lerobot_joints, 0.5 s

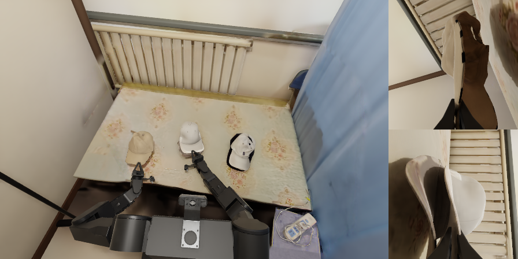R joints -30 7 48 -57 63 -12 6, 578 19 70, 87 49 -5, 4 3 100, 5. L joints 11 -49 -51 80 -67 26 -46, 452 353 93, 99 9 12, 8 37 -92, 4. Camera -118 -3 1204, 62 2 -79, 5 -100 2
{"right_j1.pos": -29.7, "right_j2.pos": 6.5, "right_j3.pos": 48.2, "right_j4.pos": -57.0, "right_j5.pos": 63.1, "right_j6.pos": -12.1, "right_j7.pos": 5.8, "right_grip.pos": 5, "left_j1.pos": 10.8, "left_j2.pos": -48.5, "left_j3.pos": -50.7, "left_j4.pos": 80.2, "left_j5.pos": -66.6, "left_j6.pos": 25.6, "left_j7.pos": -46.2, "left_grip.pos": 4}

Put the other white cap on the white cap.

{"right_j1.pos": -29.6, "right_j2.pos": 7.2, "right_j3.pos": 47.2, "right_j4.pos": -59.9, "right_j5.pos": 64.0, "right_j6.pos": -17.0, "right_j7.pos": 6.3, "right_grip.pos": 0, "left_j1.pos": 10.8, "left_j2.pos": -48.5, "left_j3.pos": -50.7, "left_j4.pos": 80.2, "left_j5.pos": -66.6, "left_j6.pos": 25.6, "left_j7.pos": -46.2, "left_grip.pos": 0}
